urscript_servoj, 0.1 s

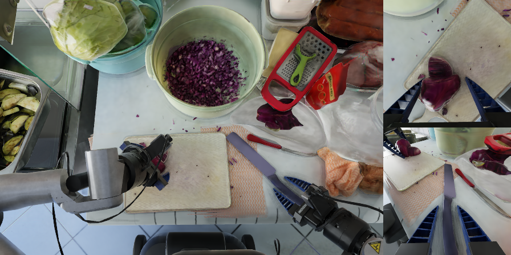R joints 50 -52 -17 -129 72 -38 15, 226 -271 16, 59 56 -58, 69 -73 0, 46. L joints -64 70 -67 -136 -118 -68 -127, 307 110 26, 23 -26 -94, -74 -68 0, 102. Camera 199 -1 895, 24 -1 -97, -3 -100 0
servoj([0.8732, -0.9028, -0.3048, -2.2591, 1.2583, -0.6634, 0.2704]) # right
rq_move(141) # right
servoj([-1.1101, 1.2277, -1.1634, -2.3732, -2.0542, -1.1868, -2.2131]) # left
rq_move(0) # left

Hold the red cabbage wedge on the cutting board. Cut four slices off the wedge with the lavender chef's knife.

servoj([0.8677, -0.8952, -0.2959, -2.2489, 1.2584, -0.6621, 0.2590]) # right
rq_move(155) # right
servoj([-1.1087, 1.2279, -1.1733, -2.3686, -2.0654, -1.1800, -2.2153]) # left
rq_move(10) # left
